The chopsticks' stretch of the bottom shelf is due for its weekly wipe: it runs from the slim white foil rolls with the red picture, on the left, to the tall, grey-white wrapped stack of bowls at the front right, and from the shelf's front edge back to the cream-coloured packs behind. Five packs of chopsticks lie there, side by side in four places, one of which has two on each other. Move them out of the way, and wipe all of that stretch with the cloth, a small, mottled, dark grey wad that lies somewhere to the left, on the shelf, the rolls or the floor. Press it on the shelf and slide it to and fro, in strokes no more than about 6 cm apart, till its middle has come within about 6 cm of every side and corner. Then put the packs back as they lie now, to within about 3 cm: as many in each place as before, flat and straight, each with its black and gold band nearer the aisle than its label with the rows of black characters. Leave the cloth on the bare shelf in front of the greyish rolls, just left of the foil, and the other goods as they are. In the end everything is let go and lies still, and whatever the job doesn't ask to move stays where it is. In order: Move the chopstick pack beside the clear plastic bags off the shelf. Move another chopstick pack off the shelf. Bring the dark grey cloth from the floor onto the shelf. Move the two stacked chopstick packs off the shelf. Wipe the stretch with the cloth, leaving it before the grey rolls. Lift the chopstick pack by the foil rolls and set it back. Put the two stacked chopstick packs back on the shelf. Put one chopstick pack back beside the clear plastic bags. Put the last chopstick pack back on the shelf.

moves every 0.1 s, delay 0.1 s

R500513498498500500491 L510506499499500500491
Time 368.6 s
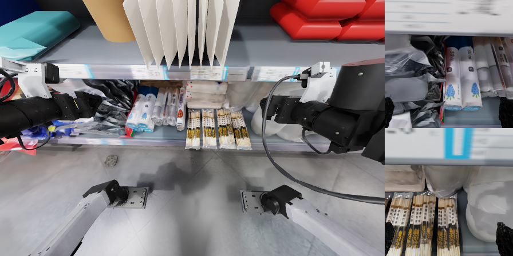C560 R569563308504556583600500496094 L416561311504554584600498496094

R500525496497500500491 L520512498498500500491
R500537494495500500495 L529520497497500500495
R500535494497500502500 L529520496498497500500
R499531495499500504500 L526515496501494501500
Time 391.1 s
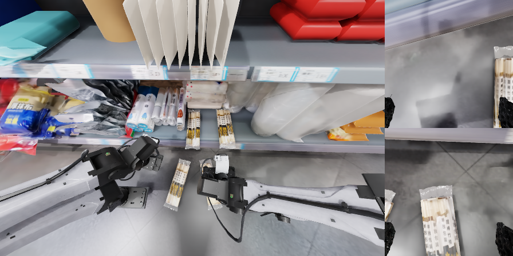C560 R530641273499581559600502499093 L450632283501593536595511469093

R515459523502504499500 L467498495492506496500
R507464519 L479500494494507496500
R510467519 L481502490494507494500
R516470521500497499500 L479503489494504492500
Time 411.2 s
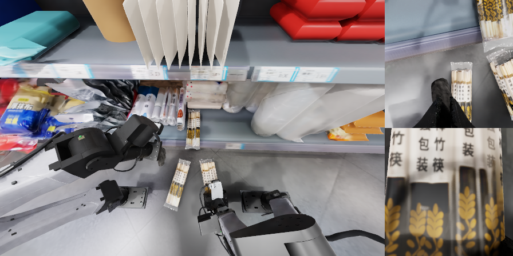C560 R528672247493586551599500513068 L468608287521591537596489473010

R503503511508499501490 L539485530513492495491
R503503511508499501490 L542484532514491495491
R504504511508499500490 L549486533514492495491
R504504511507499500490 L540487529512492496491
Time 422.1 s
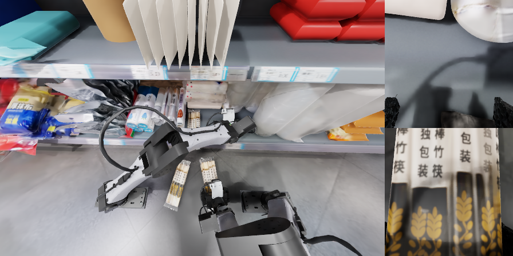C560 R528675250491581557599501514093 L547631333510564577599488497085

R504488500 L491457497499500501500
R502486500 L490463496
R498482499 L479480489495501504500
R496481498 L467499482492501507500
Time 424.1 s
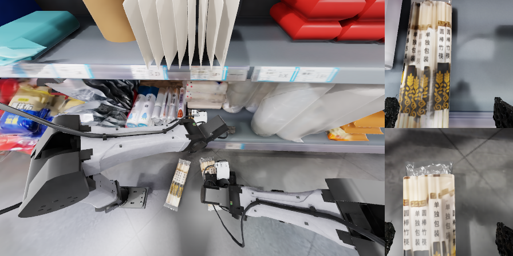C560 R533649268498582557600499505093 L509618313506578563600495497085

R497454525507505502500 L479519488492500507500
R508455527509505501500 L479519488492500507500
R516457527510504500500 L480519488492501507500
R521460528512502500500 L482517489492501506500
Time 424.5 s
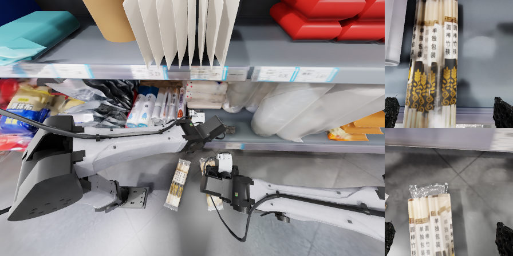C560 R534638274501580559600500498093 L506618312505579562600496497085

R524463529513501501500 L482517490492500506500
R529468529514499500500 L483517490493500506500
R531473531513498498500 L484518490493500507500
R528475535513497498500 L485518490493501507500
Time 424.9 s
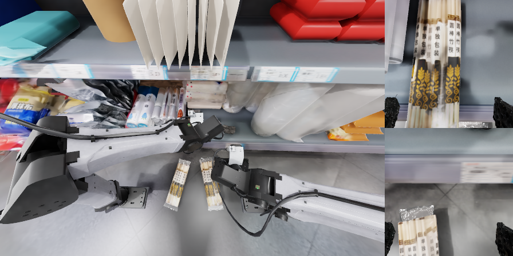C560 R544629282503575566600501495093 L505618311505579561600495497085

R522475537513497499500 L486517491493501507500
R511478541512495501500 L487517491493501507500
R498481542511494503500 L486517491493500506500
R489483542510493505500 L488515493494500506500
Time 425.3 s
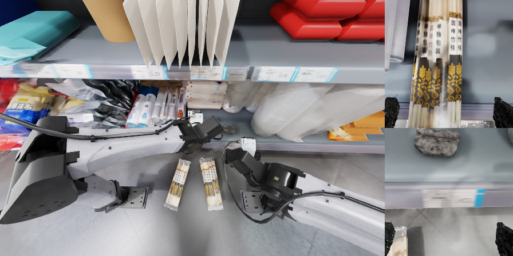C560 R557626291510571570599494491093 L504619311505580560600496497085

R485484538510493506500 L491512495496500505500
R483483533510493507500 L496507497498500503500
R482482530510494508500 L498506499
R482482528510495508500 L499505499
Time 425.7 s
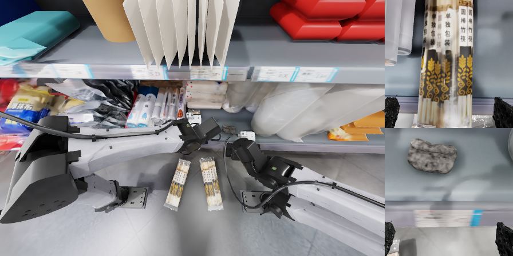C560 R558626298510571570600492494093 L502621309502582557600500497085

R483482527509496508500 L500504500
R483481527510497508500 L501504500
R483479528510497509500 L501503500
R482477529511498509500 L501503500
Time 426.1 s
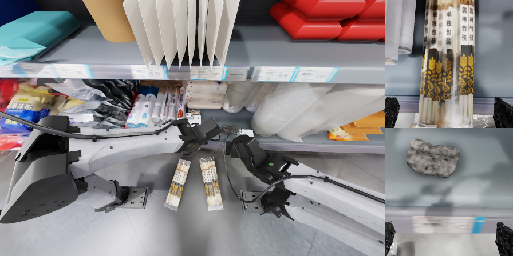C560 R558628300509572569600491496093 L501622309501582557600500497085

R482475530512498509500 L501503500
R481473528512498509500 L501502500
R481472526513498510500
R481471524513498510500
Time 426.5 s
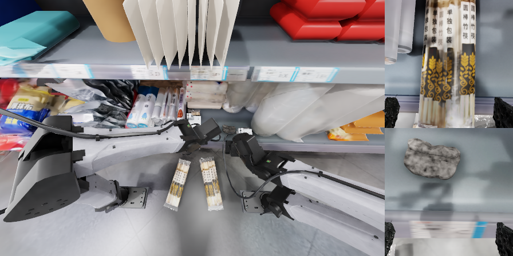C560 R559629302509573568600491496093 L501623309501583556600501497085

R482472523512498509500
R483473522512498509500
R484473522512499509500
R485475520511499508500
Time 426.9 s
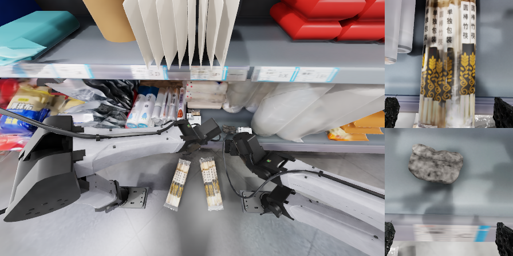C560 R557628303507571570600493497093 L501623309501583556600501497085

R488480516509499507500
R492486511507500505500
R495491507504500503500
R497494504503500502500
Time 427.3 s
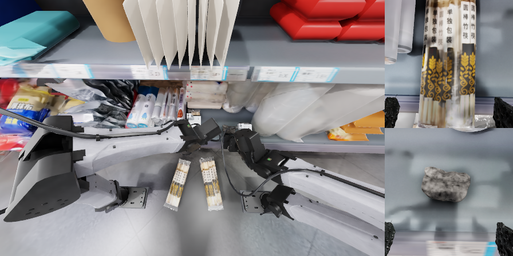C560 R555624307503567574600498497093 L501623309501583556600501497085

R499497502
hold
hold
R501501498
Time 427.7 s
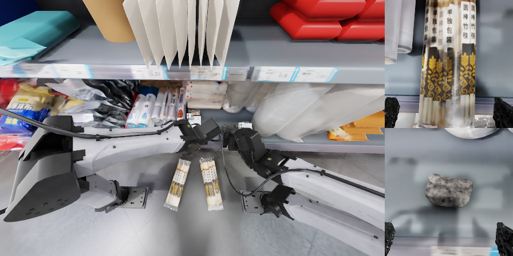C560 R554622308502565576600500497093 L501623309501583556600501497085

R501501498
R501502498
R501503498
R501503498
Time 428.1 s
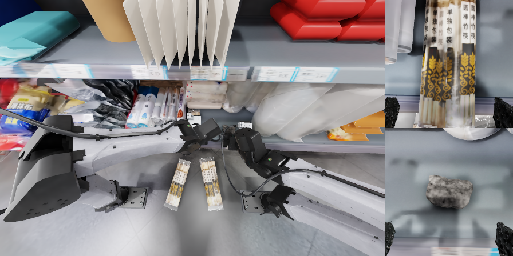C560 R554622308502564576600500497093 L501623309501583556600501497085

R501503498
R501503498
R502503498
R502503498
R502503498
R502503498
R502504501498496499500 L501507505
R502504505498492499500 L502515510500501500500
R502506510497485499500 L502526512
R498505514498479499500 L503532515500502499500
R494505517498474500500 L502529512501503498500
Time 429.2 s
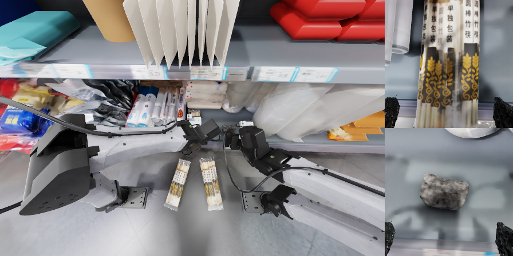C560 R557623310499567575600499502093 L502627311499583556600502498085

R490505518498470500500 L501526506500503498500
R488506518497468499500 L502520503500503498500
R485502520499466500500 L503517502500503498500
R482495524501465502500 L501517501499503499500
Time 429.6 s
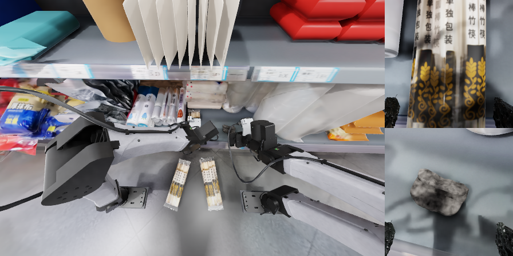C560 R560628314486572568597498522093 L502633313500582557600502498085

R483493526502465503500 L499517500
R484494525502465502500 L499516500
R485497521501466502500 L498515499
R486505514499469502500 L498514499
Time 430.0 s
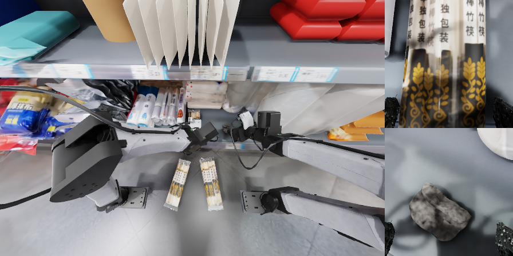C560 R559627322468572561588498547093 L503636314500582557600502497085

R487512507497474502500 L497512498
R488515502496479502500 L497511499
R490512499497484502500 L497510498
R491509499498489503500 L497510498
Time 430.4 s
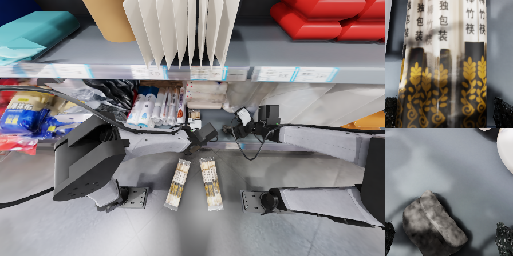C560 R558630327457573553576498565093 L503637314501582557600501497085

R493509499498492503500 L497510498
R493510500498495504500 L497510498
R494510501498496504500 L498508498
R495510503499497504500 L500505499
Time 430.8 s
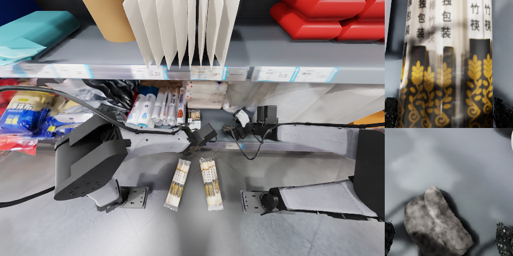C560 R557633326455574549573499569093 L502638314500582557600502497085

R495507503500497503500 L501503498
R495505503501497503500 L500503498
R495502503501497503500 L499502498
R495503502500497503500 L498502498
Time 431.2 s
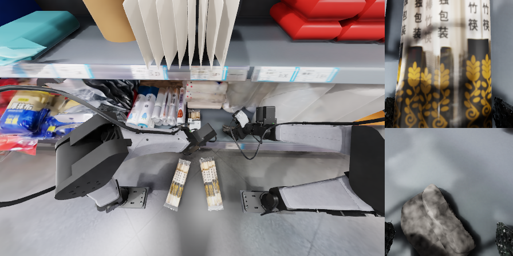C560 R557634326454574549572499569093 L502638314502582557600501496085

R495503500499497503500 L498502498
R495503500499497503500 L498502498
R496502501500498503500 L498502497
R497499502 L498502498
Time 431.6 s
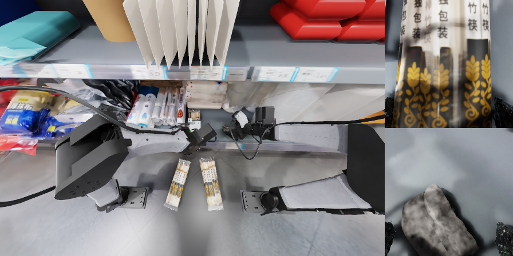C560 R557636326453574548571500570093 L502639314502582557600501496085

R499498503 L498502498
R500498502 L498502498
L498502498
L498502498
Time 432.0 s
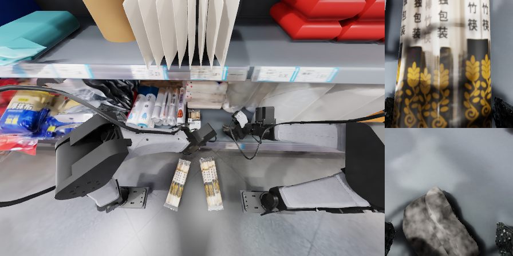C560 R556635326451573548571501571093 L502639314502582557600500496085

L498502498
R500500501500500500460 L498500498499500500460
R500500501500500500460 L498498498499500500460
R500500501500500500460 L498498498500500501460
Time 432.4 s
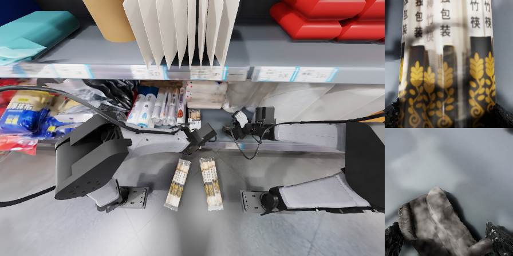C560 R556635327450572548570501571066 L503639314503582557600500495068

R502505496497501498460 L498498498500499501460
R502506494497501498460 L498498498500499501460
R504511490495501498472 L498498498
R503510490495501498473 L498498498
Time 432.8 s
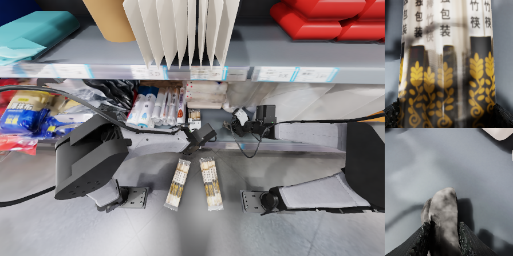C560 R555632329449570550570499572029 L503639314503582557600500495068

R503510491495501498473 L497498498
R503510491495501498490 L498498498
R502508492496501499490 L498498498
R502508492496501499490 L498498499
R502508492496501499490 L497498499
R502507493496501499490 L497498499
R501507493496501499490 L497498499
R501506493496501499490 L497498499
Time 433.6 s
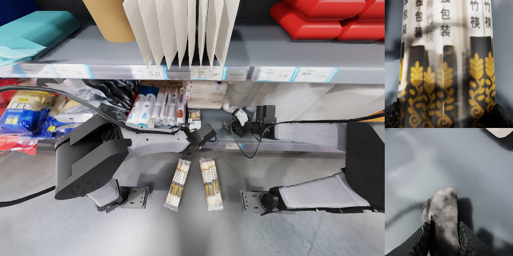C560 R555633329450570550570499572029 L503639314503582557600500495068

R501507493496501499490 L497498500
R502506494496501499490 L498498500
R502506494497501499490 L498498500
R502506494497501499490 L499498500
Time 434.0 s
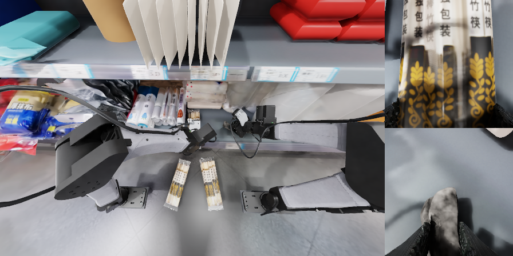C560 R555633329450570550570499571029 L502639314502582557600500496068

R501506493497501499490 L499498500
R501506494497501499490
R501506494496501499490
R502506494497501499490 L501498501
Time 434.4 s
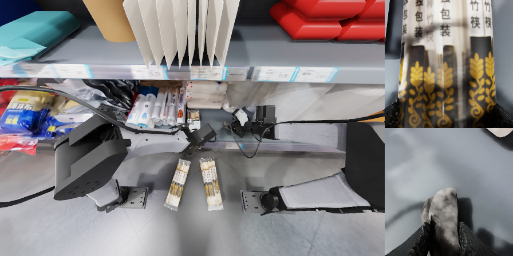C560 R556633329450570550570499571029 L502638314501583556600501497068

R502506494497501499490 L502499501
R502506494497501499490 L502499501
R508510487497506499490 L505488499
R515515481497511500490 L508478498
R521514479497517500490 L509470487500501498490
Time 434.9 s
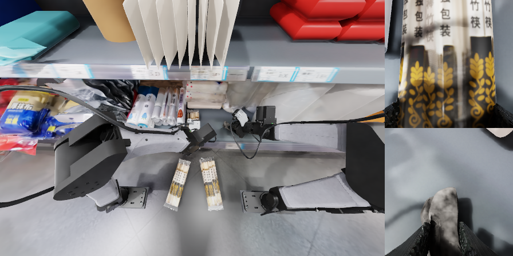C560 R556633328450569552570498571029 L501638313499583556600503497068

R525514481496522500490 L513464477502502496490
R523514485494521500490 L516465478503501493490
R523514487494522500490 L518470476505501491490
R524514487493523500490 L515478474505500491490
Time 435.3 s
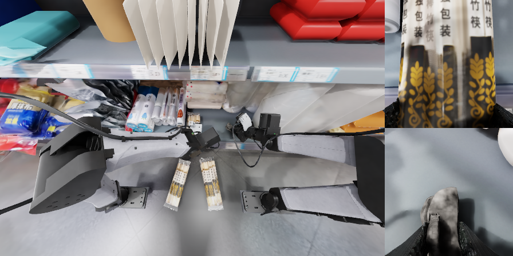C560 R559633324455566560579497562029 L501633304497585552599508492068

R525513486494525499490 L513483468505501491490
R526513486494526499490 L507487464506502492490
R525513485494525499490 L502487465506502491490
R525513485494525499490 L500487468506502491490
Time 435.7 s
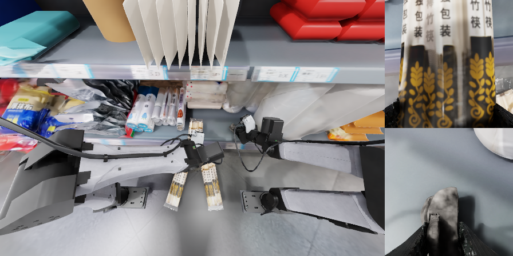C560 R564633322466565568588497547029 L501631290501586551599508485068

R524513485494525499490 L499486470507502491490
R524513485494525500490 L499487469507502490490
R523513484494525500490 L497488468507503491490
R523513483495525500490 L494489469506502491490
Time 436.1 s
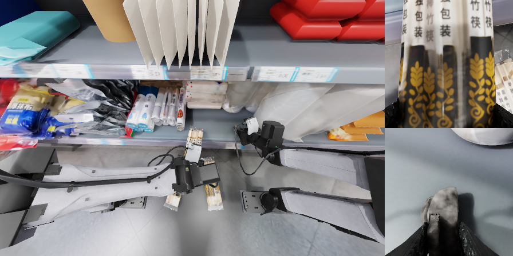C560 R568633321479564574596498529029 L497630276505586551597507478068

R523513482495524500490 L494489470506501491490
R524513482495524500490 L493491470506501491490
R523513481495524501490 L489492471505499491490
R523513481495524501490 L485493472505498491490
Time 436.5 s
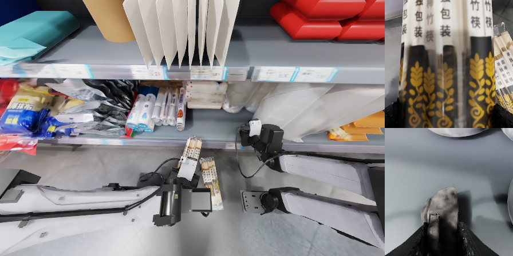C560 R572633319493563578599498511029 L493629263510586551595507470068

R522512480495524501490 L482493473505496491490
R522512480495523501490 L479496475505494492490
R522512479495523501490 L476500477504493492490
R521512480495522501490 L474503479504491492490
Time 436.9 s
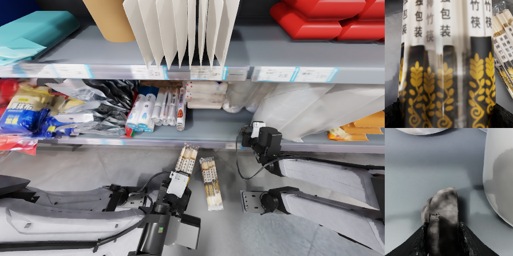C560 R577633316507562579600500492028 L485629251512585551595506468068

R520512480495521501490 L480515486504491492490
R518512480495519501490 L487526491504492492490
R516512480495517501490 L493534496503493492490
R512512482494512500490 L503541498503494492490
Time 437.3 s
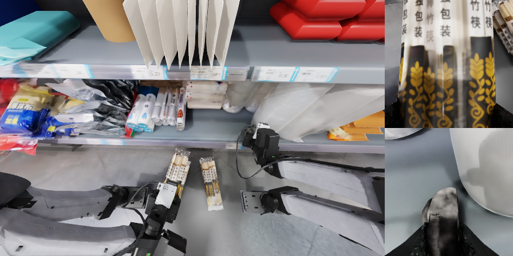C560 R581633315519561577597502475028 L475634246508584554596508472068

R509512484494508500490 L513544497501496489490
R506512485493505500490 L518546497500497488490
R489512487494500500490 L519547497500499487490
R473512489493495500490 L521546497500499487490
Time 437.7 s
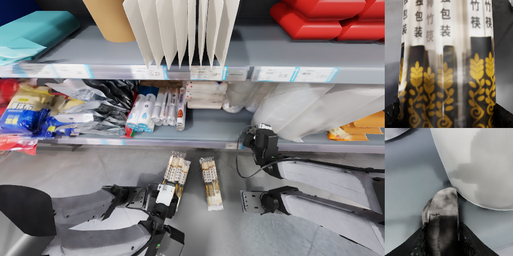C560 R583633313525560576595501468028 L471648246504583556596512476068

R459512492494492501490 L521546497500499487490
R451513494493489503490 L521539497500499487490
R447513494493488505490 L520532498500500487490
R447514492492487506490 L519525499500500487490
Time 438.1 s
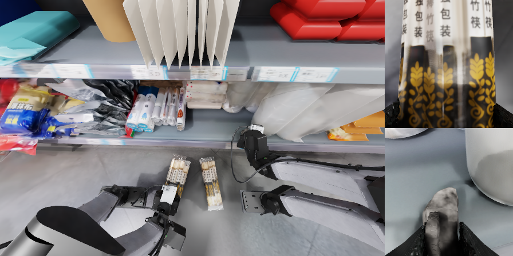C560 R574632313525558578596496473028 L472662245504583555596511476068

R446514492492487507490 L517521500501500488490
R444515492492486507490 L515519501502500490490
R443515492492486507490 L513518502502500491490
R441515491491485507490 L513515502502500491490
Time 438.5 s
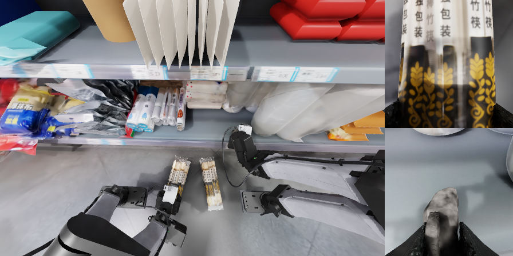C560 R560632314517558580598495482028 L473669245507584554597508476068

R440515491491485507490 L514512502502500491490
R441515491490484506490 L514510502502500491490
R440515491490484506490 L513509502502500492490
R440516490490484506490 L513508502502500492490
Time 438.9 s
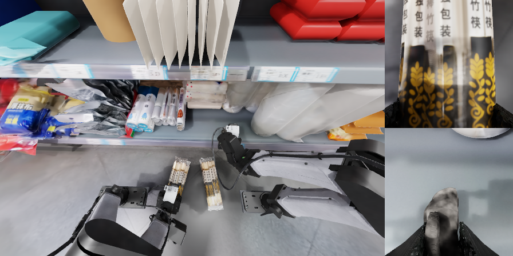C560 R546632315509557581600494493028 L473672245507584554597507476068

R439516489490484506490 L513507502502500492490
R439516489490483506490 L513506502502500492490
R438516489490483506490 L513506501503500493490
R439517488490483505490 L512505502503500493490
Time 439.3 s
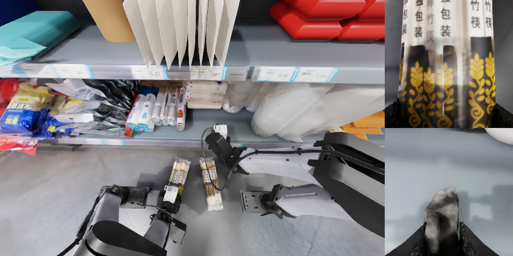C560 R532632316501557582600494503028 L473674245508584554597506476068

R438517488489482505490 L512504502503500493490
R441517487489482504490 L512502502502500493490
R446517486489482503490 L512501503503500493490
R451518485489483503490 L512501502503500493490
